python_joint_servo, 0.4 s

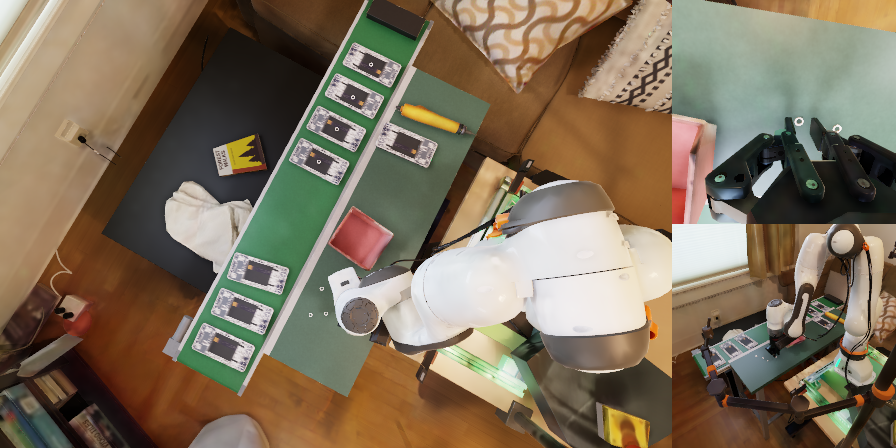R joints 20 13 21 -155 -17 168 48, 284 283 317, -1 2 -100, -14 99 2, 27. Camera 374 217 1407, 5 -8 -100, -85 -52 0
arm.servo_j([0.342, 0.233, 0.366, -2.707, -0.304, 2.930, 0.838])
arm.gripper.move(0.027)

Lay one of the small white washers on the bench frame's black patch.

arm.servo_j([0.396, 0.251, 0.306, -2.694, -0.363, 2.937, 0.895])
